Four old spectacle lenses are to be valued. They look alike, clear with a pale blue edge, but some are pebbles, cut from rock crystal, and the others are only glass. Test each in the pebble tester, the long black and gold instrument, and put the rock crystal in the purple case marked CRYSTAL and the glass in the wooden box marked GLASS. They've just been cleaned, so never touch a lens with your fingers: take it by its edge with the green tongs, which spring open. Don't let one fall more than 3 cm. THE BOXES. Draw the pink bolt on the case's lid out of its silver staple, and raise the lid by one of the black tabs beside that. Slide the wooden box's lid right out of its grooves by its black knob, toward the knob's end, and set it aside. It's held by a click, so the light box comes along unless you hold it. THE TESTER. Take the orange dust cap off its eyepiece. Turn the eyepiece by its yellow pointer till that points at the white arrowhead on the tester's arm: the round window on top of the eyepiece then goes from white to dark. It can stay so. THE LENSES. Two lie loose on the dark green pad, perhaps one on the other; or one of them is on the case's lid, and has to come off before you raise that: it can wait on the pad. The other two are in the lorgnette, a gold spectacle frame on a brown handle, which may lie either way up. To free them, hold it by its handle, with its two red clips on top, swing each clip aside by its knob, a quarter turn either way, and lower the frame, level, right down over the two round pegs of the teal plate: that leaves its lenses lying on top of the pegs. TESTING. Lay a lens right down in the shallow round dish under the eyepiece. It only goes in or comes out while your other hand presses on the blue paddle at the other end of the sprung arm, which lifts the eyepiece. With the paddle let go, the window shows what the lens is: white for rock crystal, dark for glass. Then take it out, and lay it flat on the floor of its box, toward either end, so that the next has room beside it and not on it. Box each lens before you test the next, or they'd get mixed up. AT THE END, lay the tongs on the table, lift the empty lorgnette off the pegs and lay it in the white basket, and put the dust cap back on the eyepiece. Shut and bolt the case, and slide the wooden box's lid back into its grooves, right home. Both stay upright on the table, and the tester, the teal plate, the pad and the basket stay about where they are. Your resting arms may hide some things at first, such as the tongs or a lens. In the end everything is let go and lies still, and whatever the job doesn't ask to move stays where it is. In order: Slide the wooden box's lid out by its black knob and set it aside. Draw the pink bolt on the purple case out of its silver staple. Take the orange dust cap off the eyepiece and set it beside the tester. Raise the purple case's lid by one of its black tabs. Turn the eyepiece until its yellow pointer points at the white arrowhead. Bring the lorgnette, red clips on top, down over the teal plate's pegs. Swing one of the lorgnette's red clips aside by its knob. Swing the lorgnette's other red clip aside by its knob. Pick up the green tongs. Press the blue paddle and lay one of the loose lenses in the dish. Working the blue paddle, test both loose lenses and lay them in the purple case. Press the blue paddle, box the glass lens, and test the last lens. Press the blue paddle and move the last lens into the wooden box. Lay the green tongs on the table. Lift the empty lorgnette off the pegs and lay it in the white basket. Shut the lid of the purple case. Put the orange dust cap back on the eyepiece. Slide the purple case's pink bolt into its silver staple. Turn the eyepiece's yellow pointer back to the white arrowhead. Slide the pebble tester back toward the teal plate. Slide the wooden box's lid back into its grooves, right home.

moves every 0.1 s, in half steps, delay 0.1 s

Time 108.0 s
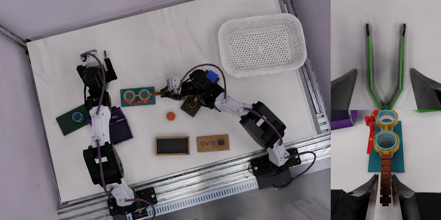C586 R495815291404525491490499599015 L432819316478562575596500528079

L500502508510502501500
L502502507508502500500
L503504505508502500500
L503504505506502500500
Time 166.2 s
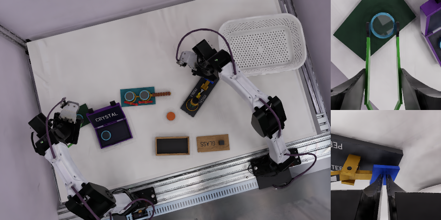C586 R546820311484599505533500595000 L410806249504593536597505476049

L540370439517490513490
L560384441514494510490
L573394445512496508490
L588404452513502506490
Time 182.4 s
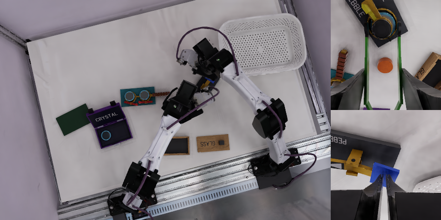C586 R545815311483598507534499594000 L520809274530594515544500410052

R503542497
R503540497
R503540497
R503536497494498498500
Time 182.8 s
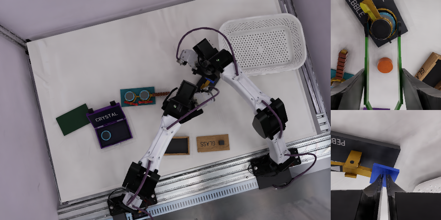C586 R546816311483598508534498594000 L520809274530594515544500410052

R503530497494498498500
R504524495494498498500
R504522495494498498500
R502518494494498498500
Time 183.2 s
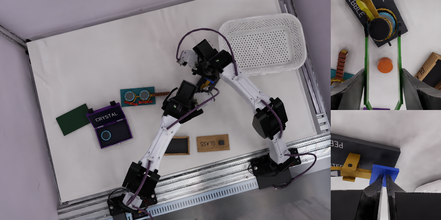C586 R546818311483598508533498594000 L520809274530594515544500410052

R502516494494498498500
R501514496
R504510495
R504506495
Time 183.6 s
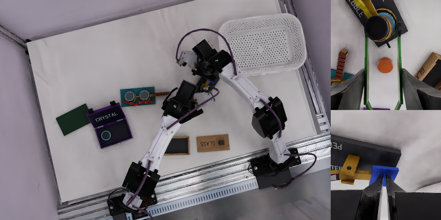C586 R546819311483598507532499595000 L520809274530594515544500410052

R503502497
R503502497
R503502497
R503500497
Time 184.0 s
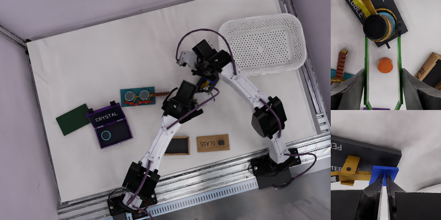C586 R545820311483598507532499595000 L520809274530594515544500410052

R503500497
R503498497
R503498497
R503498497
R503498497
R503498497
hold
L502502501
L504506501
L504506501
L501504502
L501504502
L501504502
L501504502
L501504502
L501504502
L501504502
L502504501
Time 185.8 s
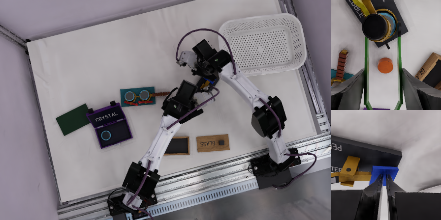C586 R545820311483598506532500595000 L520809274530594515544500410052

L502504501
hold
hold
hold
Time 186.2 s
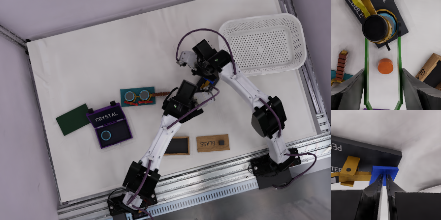C586 R545820311483598506532500595000 L520810274530594515544500410052

hold
hold
L500500500500500500490
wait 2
L500500500500500500491
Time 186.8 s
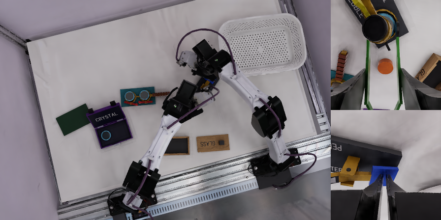C586 R545820311483598506532500595000 L520810274530594515545500410050

L500500500500500500491
L500500500500500500491
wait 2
L500488500502500499490
L501478502505500497490
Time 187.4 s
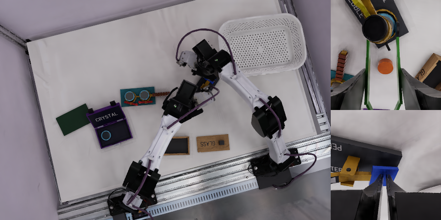C586 R545820311483598506532500595000 L520810274530594515545500410049

L501478502
L501478502
L481474494
L462468486
L442462476
L429458466
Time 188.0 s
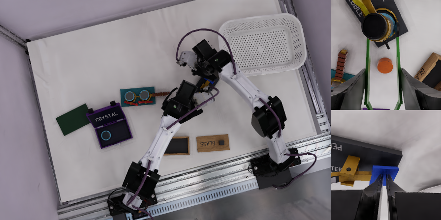C586 R546820311483598506532500595000 L518809273530594515545500411049

L416458460503498497490
L414462453503498497490
L438474456
L439480452499496498490
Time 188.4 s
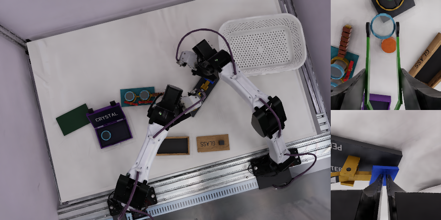C586 R546820311483598506532500595000 L507804269529594519548503412049

L438482450499494496490
L429488445497490497490
L418484446501486496490
L420484446501484496490
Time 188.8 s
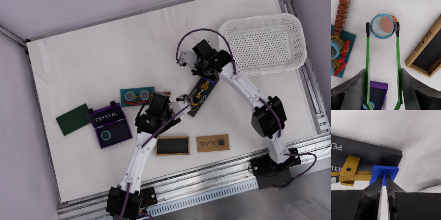C586 R546820311483598506532500595000 L497802264528594521553503415049

L427492446501486496490
L427496446501482496490
L425502446501480496490
L430504447501482496490
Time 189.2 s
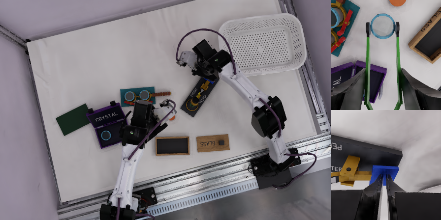C586 R546820311483598506532500595000 L483800256525593526564504423049

L427508451501478496490
L429510451503478497490
L433516452501478496490
L433520452503476497490
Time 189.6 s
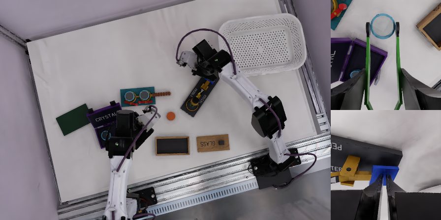C586 R546820311483598506532500595000 L471801249520593529575504434049

L436520457505476497490
L439524460505476497490
L460516473505486497490
L468518480505488497490
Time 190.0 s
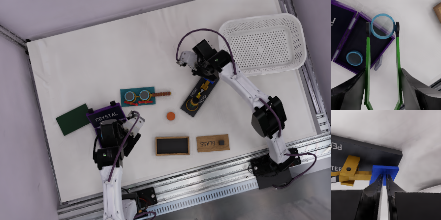C586 R546820311483598506532500595000 L462804243516593533583505445049

L476518484503490497490
L475522480503490497490
L477518480503490497490
L482516484505494497490
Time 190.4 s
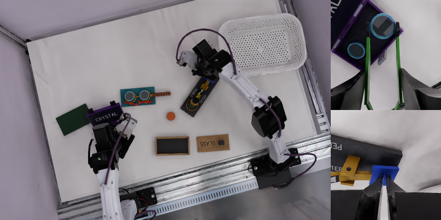C586 R546820311483598506532500595000 L456806240513593534588505452049

L489512488
L493512489505498497490
L493512489503498497490
L491514487503496497490
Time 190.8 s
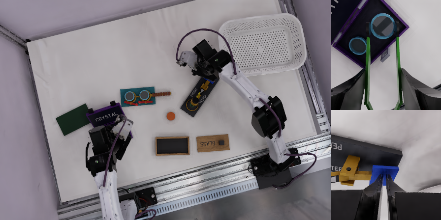C586 R546820311483598506532500595000 L454807239511593535589506455049

L490514486503496497490
L493512489
L499508491
L502506494
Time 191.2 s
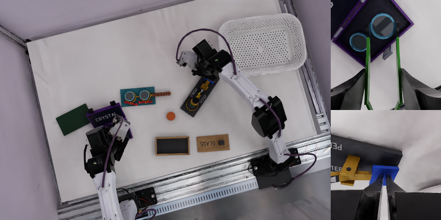C586 R546820311483598506532500595000 L452808238510593536591506458049

L506506495
L506506494
L506506494
L504506493
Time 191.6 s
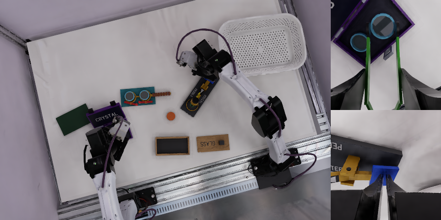C586 R546820311483598506532500595000 L452809238510593536591506458049

L503502497
hold
hold
hold
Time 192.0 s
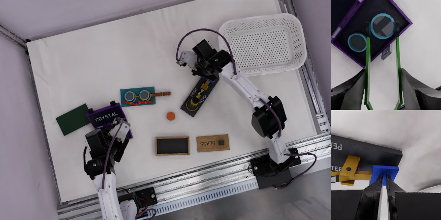C586 R546820311483598506532500595000 L453809238512592537590506457049

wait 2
L501504502
L505508504499498498490
L505514506495498496490
L505518506493498496490
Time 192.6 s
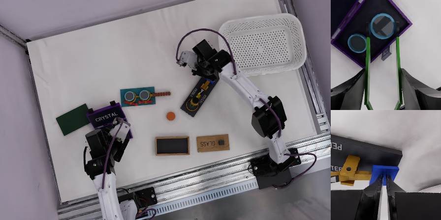C586 R546820311483598506532500595000 L453809238512592538590506457049

L503518505493498496490
L503520505491498495490
L503520505493498496490
L503518503493498496490
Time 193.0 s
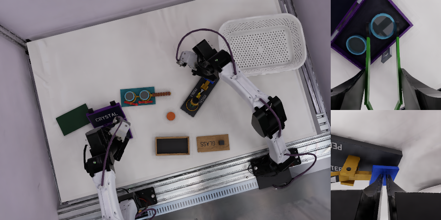C586 R546820311483598506532500595000 L453811238513593535590504457049

L503520503490498497490
L503522503490498497490
L503520503490498497490
L501514502494498498490
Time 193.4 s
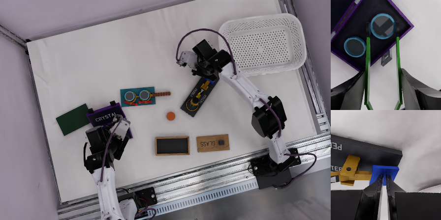C586 R546820311483598506532500595000 L452814239514593533590501457049

L502508501
L502506501
L502506499
L503506497
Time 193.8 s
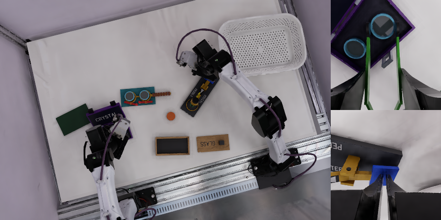C586 R546820311483598506532500595000 L452814239514593533590502457049

L503506497494498498490
L502506499
L501504498
hold
hold
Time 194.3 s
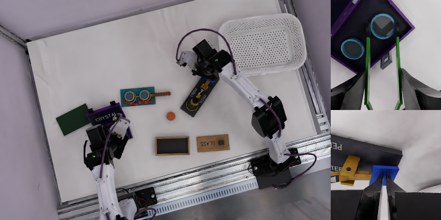C586 R546820311483598506532500595000 L453815239515594531591500458049

hold
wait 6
L498496501
L498496501
L497498503
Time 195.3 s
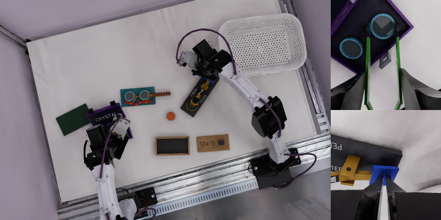C586 R546820311483598506532500595000 L453815238515594530591499458049

L499498504
L498498506
L498498506
L498498506
L499498504
hold
hold
L499500502502500501507
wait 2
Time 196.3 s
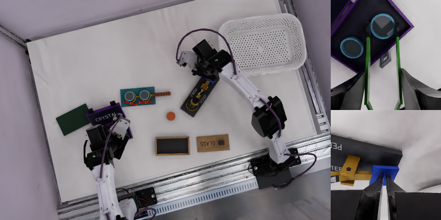C586 R546820311483598506532500595000 L453815238515594530591500458050

hold
hold
hold
hold
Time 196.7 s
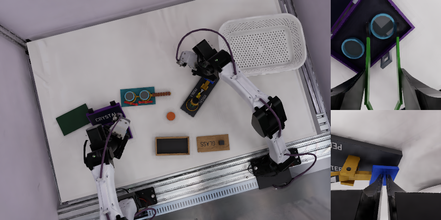C586 R546820311483598506532500595000 L453815239514594531591500458050

hold
hold
L501500498500500500508
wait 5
L501500498500500500509
hold
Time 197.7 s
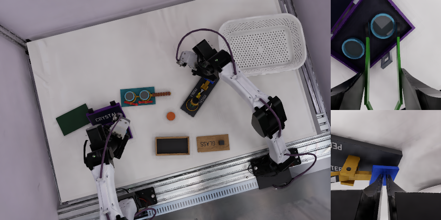C586 R546820311483598506532500595000 L453815239514594531591500458051

hold
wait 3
L498490499504500501500
L495478503511500504500
L495474503511500504500
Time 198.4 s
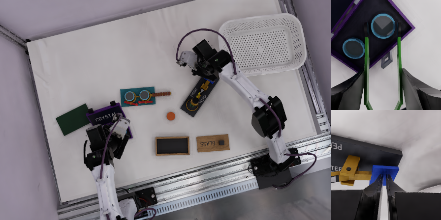C586 R546820311483598506532500595000 L452813239514593533591502458052

L496478501511500504500
L502472499510500503500
L507462496511502504500
L517442513508508502500
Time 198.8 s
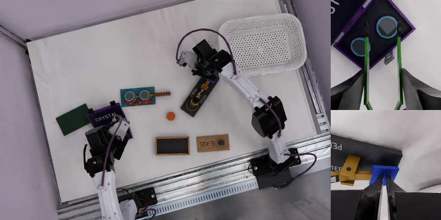C586 R546820311483598506532500595000 L452809240511591539591507458052

L525424533502516501500
L538416568494524498509
L543416593490528499500
L546450589486526498500
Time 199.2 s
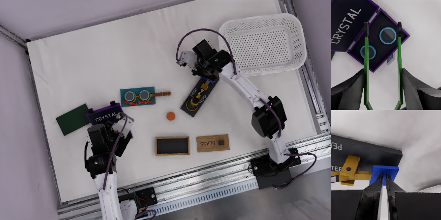C586 R546820311483598506532500595000 L456797247514590542586510450053

L546478577484522497500
L541496565484518497500
L527500542488510498500
L525510549492510500500
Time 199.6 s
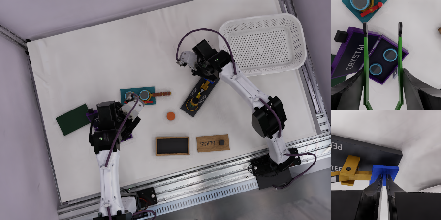C586 R546820311483598506532500595000 L464792262520592535578506438054

L527522554492510500500
L531530568492512500500
L524526558494510500500
L519528548496506501500
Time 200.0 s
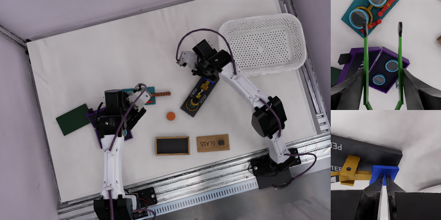C586 R546820311483598506532500595000 L469797269522593529574503433054

L512524543500504500500
L513522546
L511526545502504501500
L511522541
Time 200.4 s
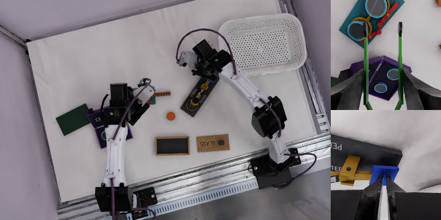C586 R546820311483598506532500595000 L471801273523594527573502432054

L506514535
L505510533502502501500
L504510528
L504512528
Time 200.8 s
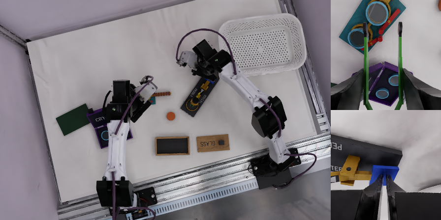C586 R546820311483598506532500595000 L472803276523594526572502431054

L504516526
L504516526502502501500
L503512524
L502506521
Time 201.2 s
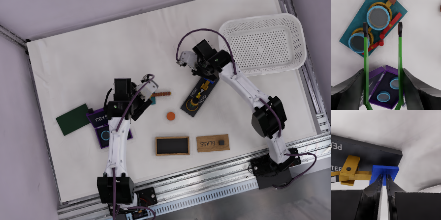C586 R546820311483598506532500595000 L472805277523594526572501430054

L500502519
L501502517
L501502517
L501502517
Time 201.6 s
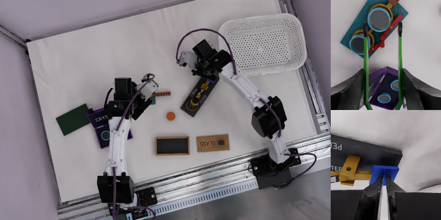C586 R546820311483598506532500595000 L472805278523594526572502430054

L500502515
L500502508
hold
hold
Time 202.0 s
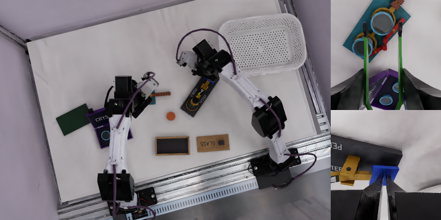C586 R546820311483598506532500595000 L472806279523594527572502430054

hold
L501502504
L501506504
L501510504
L501514502498500499500
L499516502
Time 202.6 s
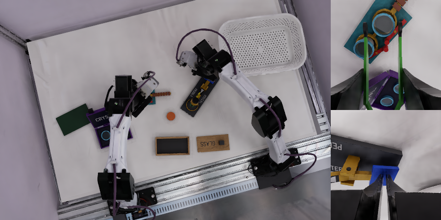C586 R546820311483598506532500595000 L472806280523593527572502430054

L500520500494500498500
L501520498
L501518498
L501510498
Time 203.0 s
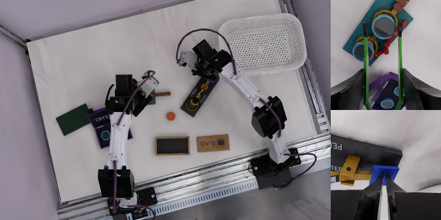C586 R546820311483598506532500595000 L472809281523594525572501430054

L501506498
L499506496
L499506496
L500504494
